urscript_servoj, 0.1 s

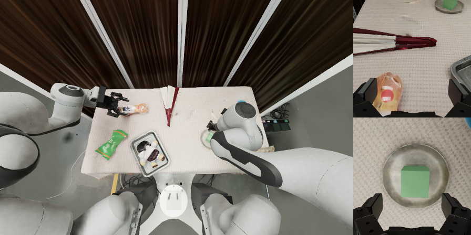R joints 51 -16 -55 -158 -22 148 3, 388 -246 134, 2 2 -100, -54 -84 -3, 70. L joints 40 25 -19 -118 -47 110 93, 532 279 160, 4 -82 -57, -100 -5 1, 85. Camera 182 -19 861, 38 0 -92, 2 -100 1
servoj([0.8945, -0.2708, -0.9641, -2.7611, -0.3811, 2.5877, 0.0553]) # right
rq_move(46) # right
servoj([0.6975, 0.4304, -0.3239, -2.0535, -0.8210, 1.9185, 1.6174]) # left
rq_move(1) # left

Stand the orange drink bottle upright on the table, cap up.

servoj([0.8853, -0.2584, -0.9436, -2.7538, -0.3940, 2.5639, 0.0947]) # right
rq_move(44) # right
servoj([0.6485, 0.4761, -0.2625, -1.9677, -0.7399, 1.9784, 1.5701]) # left
rq_move(0) # left
